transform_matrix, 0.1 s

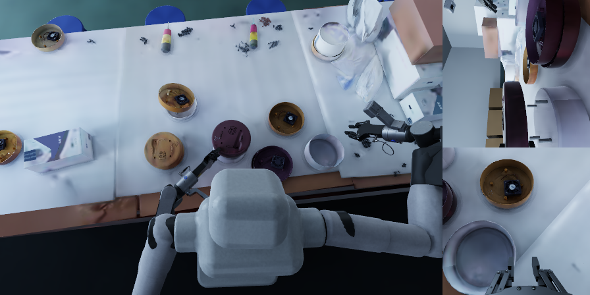R 378 -458 177, 40 47 -79, 76 -65 0, 25. L 316 83 117, 71 -70 -8, -9 3 -100, 34. Camera -10 60 1136, 32 1 -95, -3 -100 -2
right matrix: 0.509 0.763 0.399 0.378 0.600 -0.647 0.470 -0.458 0.617 0.000 -0.787 0.177; gripper: 0.025
left matrix: -0.702 -0.088 0.707 0.316 -0.711 0.031 -0.702 0.083 0.040 -0.996 -0.085 0.117; gripper: 0.034

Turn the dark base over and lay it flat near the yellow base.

right matrix: 0.507 0.746 0.432 0.397 0.554 -0.666 0.500 -0.428 0.660 -0.014 -0.751 0.180; gripper: 0.026
left matrix: -0.694 -0.167 0.700 0.336 -0.702 -0.055 -0.710 0.072 0.157 -0.984 -0.079 0.150; gripper: 0.000
